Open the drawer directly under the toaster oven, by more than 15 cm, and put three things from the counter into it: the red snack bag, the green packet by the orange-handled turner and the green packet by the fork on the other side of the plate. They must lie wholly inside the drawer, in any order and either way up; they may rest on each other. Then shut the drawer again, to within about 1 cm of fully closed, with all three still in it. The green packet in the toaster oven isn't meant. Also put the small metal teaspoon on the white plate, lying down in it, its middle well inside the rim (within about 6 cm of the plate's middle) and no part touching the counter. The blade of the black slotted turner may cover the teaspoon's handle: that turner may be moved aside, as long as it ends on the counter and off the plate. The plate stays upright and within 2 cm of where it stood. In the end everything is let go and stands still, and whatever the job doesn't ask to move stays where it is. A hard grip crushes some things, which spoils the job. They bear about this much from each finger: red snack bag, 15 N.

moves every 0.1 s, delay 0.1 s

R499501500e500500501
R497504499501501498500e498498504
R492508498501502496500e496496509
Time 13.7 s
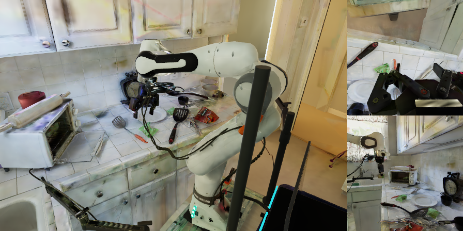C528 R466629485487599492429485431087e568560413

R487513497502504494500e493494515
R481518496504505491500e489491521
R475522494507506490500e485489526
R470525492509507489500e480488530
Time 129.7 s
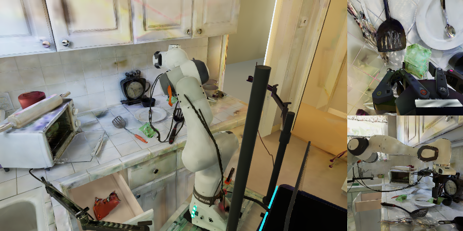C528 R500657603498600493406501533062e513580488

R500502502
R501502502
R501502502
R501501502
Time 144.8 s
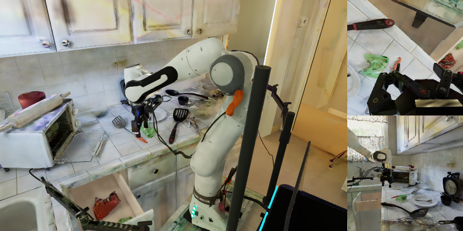C528 R464658499508600499468502405088e551553433

R502502554502511502500
R501503555501512502500
R500503554501512503500
R498503550501512503500
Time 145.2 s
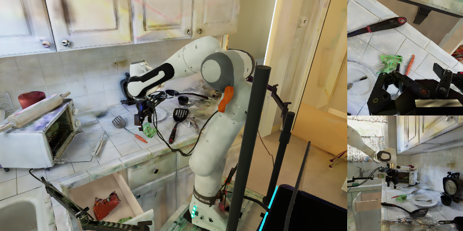C528 R466657514506600500457502410088e546553437

R496504538500509503500
R495504532500508503500
R494504528500507503500
R494503527500507503500
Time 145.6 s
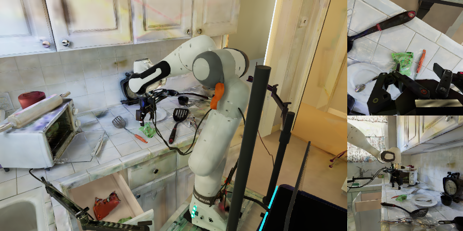C528 R466658523504600500449502414088e541553440

R495503524500506502500
R495503522500506502500
R495504519500505502500
R495504517500505502500
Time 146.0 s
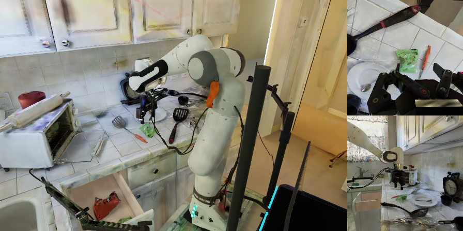C528 R466658528503600500445501416088e538553442

R496504516500504502500
R496503516500504502500
R496503515500504502500
R496503512500503502500
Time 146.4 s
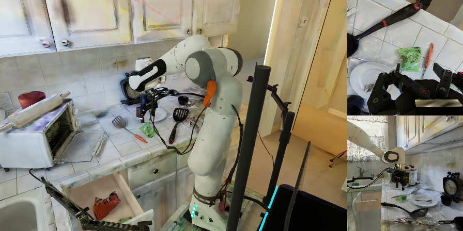C528 R466658531503600499443501418088e537553444

R496503510500502502500
R496503507
R496503506
R496503506
